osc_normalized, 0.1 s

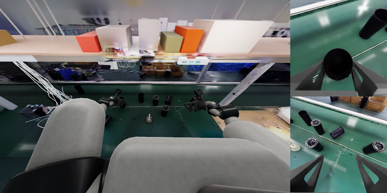R 480 -291 187, 70 32 -64, 42 -91 1, 89. L 594 291 77, 64 -30 -70, -42 -91 1, 61. Base. Camera 63 58 673, 71 0 -71, 1 -100 1

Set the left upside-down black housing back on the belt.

[0.005, 0.024, 0.000, 0.027, -0.001, 0.017, -0.98, 0.017, -0.011, 0.071, -0.054, -0.029, -0.001, 0.55, 0.000, 0.000, 0.000]
